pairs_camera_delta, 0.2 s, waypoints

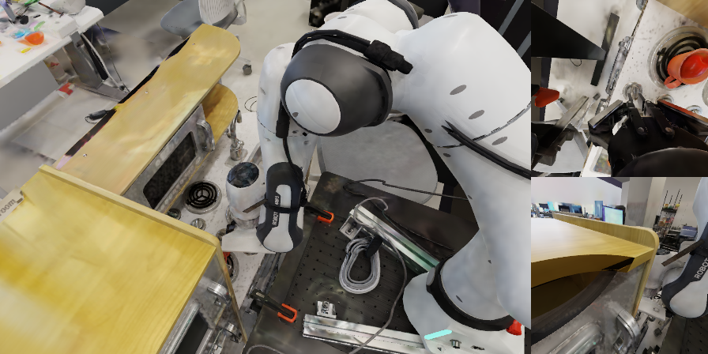R -43 194 948, 1 60 80, -100 -2 3, 19. Camera 922, -1 -59 -80

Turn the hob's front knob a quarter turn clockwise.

position x=-2 y=+6 z=+10 rotation rx=+0.2 ry=+0.1 rz=+0.4 grip=+1
